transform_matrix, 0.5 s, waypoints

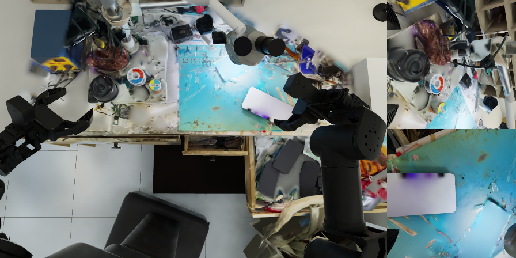R 589 -235 72, 6 38 -92, 99 -12 1, 94. L 392 320 140, 83 -24 -51, -28 -96 0, 94. Camera 314 -31 849, 15 4 -99, 35 -94 2
right matrix: 0.111 0.992 0.060 0.589 0.918 -0.125 0.376 -0.235 0.380 0.013 -0.925 0.072; gripper: 0.094
left matrix: 0.493 -0.275 0.825 0.392 -0.139 -0.961 -0.238 0.320 0.859 0.002 -0.512 0.140; gripper: 0.094

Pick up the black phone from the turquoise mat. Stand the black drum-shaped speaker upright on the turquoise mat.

right matrix: 0.100 0.994 0.039 0.597 0.928 -0.108 0.358 -0.236 0.360 0.001 -0.933 0.069
left matrix: 0.499 -0.271 0.823 0.391 -0.140 -0.963 -0.232 0.323 0.855 0.001 -0.518 0.138
